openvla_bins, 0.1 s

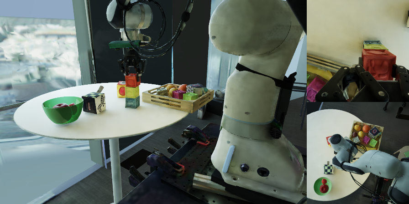R -100 -109 920, 2 96 27, -95 -7 31, 49. Camera 325, 0 -95 -31

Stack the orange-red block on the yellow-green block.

128 128 128 128 129 128 25
